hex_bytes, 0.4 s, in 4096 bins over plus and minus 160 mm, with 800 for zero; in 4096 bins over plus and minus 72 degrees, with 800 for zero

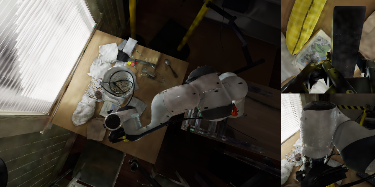R -176 958 -47, -16 99 -6, -91 -17 -37, 46. Camera 1101, 1 99 16, 100 -1 0

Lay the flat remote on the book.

3DE9F69C686B73FB0DED6
